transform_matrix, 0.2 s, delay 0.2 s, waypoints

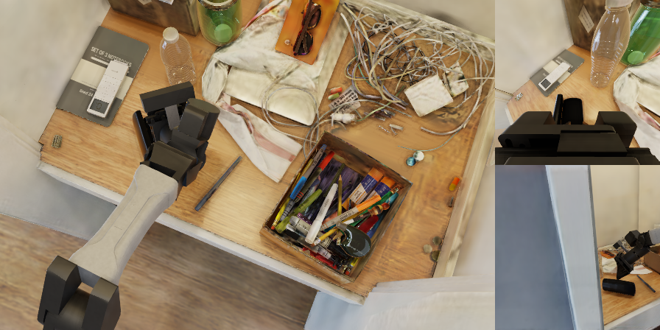R 566 98 63, 42 63 -66, 73 -67 -16, 25. Camera 360 -186 1007, 23 11 -97, 45 -89 0
matrix: 0.538 0.728 0.424 0.566 0.408 -0.665 0.625 0.098 0.738 -0.163 -0.655 0.063; gripper: 0.025

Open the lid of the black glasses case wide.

matrix: 0.529 0.732 0.430 0.560 0.409 -0.664 0.626 0.103 0.743 -0.155 -0.651 0.066
